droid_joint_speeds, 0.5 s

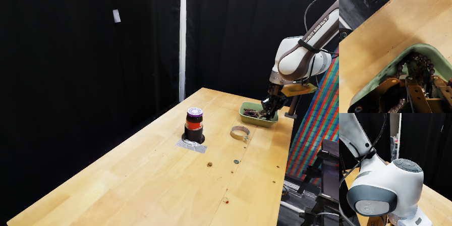R joints -17 14 -6 -141 6 156 5, 432 -198 59, -1 -1 -100, 57 82 -1, 16. Camera 357 658 484, 55 -67 -50, -78 -63 -1

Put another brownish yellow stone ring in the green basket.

[0.00, 0.01, 0.00, 0.00, 0.01, 0.00, -0.01, 1.00]
